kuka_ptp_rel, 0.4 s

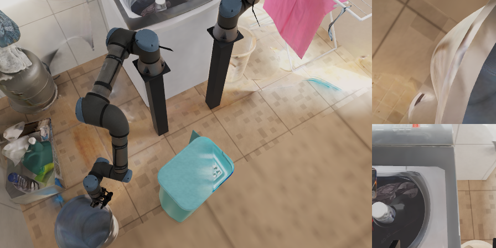R joints -71 -53 -112 -78 81 16, 371 -308 1251, 46 -1 -89, 1 -100 2, 87. L joints 45 -184 -61 -17 89 -79, -412 852 362, -7 10 -99, -56 82 13, 7. Camera -990 609 2194, 38 -23 -90, -50 -87 1

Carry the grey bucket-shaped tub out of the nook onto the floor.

L: PTP_REL {A1 -0.04, A2 -2.84, A3 3.63, A4 -0.79, A5 0.00, A6 -0.03}
L: GRIP(0.0)
